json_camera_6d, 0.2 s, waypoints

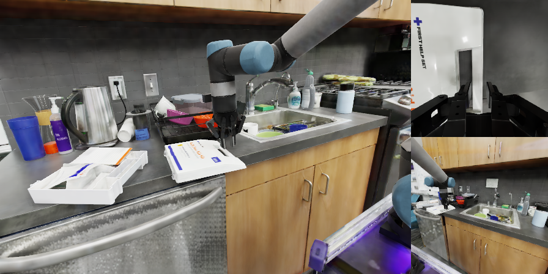R 73 16 693, 12 94 32, 94 -21 27, 23. Camera 280, -6 -95 -31
{"arm": {"position": [0.073, 0.016, 0.693], "rotation": [-0.315, -0.270, 0.910, 0.942, -0.205, 0.265], "gripper": 0.023}}

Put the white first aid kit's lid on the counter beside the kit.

{"arm": {"position": [0.068, -0.051, 0.671], "rotation": [-0.317, -0.277, 0.907, 0.942, -0.207, 0.265], "gripper": 0.064}}
